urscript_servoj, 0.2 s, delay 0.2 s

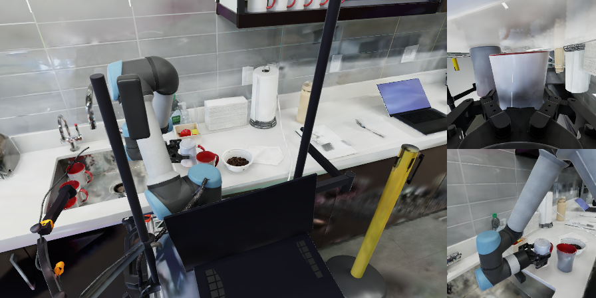R joints -165 -56 114 -58 -153 7, 344 5 97, -20 -98 0, 97 -20 11, 79. Camera -750 141 885, 78 -22 -58, -27 -96 0
servoj([-2.8745, -0.9752, 1.9911, -1.0162, -2.6728, 0.1148])
rq_move(19)

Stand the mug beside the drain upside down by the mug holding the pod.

servoj([-2.8739, -0.9375, 1.9889, -1.0434, -2.6722, 0.0518])
rq_move(139)
